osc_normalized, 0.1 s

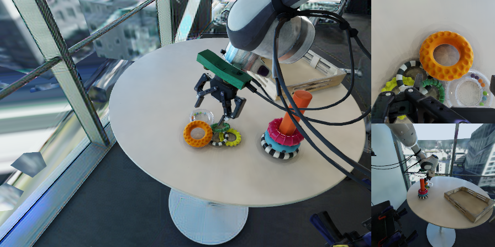R 644 248 65, -1 47 -88, 95 28 13, 87. Camera 281 510 499, 61 -32 -72, -47 -88 -1

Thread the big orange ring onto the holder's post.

[-0.009, 0.019, -0.036, -0.017, -0.004, 0.019, -1.00]
